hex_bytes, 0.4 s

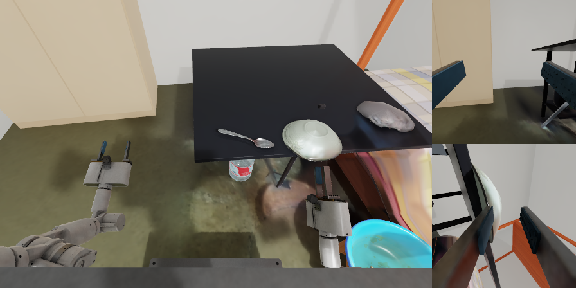R 341 553 376, 0 -50 86, 13 -86 -50, 33. L -425 658 582, 0 -23 97, 100 0 0, 94. Base. Camera 1294, 0 75 66, 100 0 0

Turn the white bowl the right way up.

7F47A78017AC774711A897E080680C8008087F7000800800800
